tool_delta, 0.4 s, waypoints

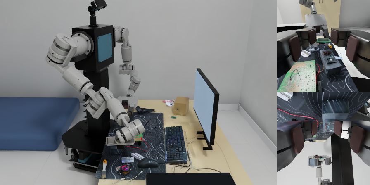R -119 890 1487, -8 57 82, -100 -3 -7, 52. L -119 772 1640, -13 7 -99, -99 6 14, 38. Camera 962, 0 34 94, 100 0 0

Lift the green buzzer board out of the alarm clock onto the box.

R487500466499500500499 L506453436500500499499
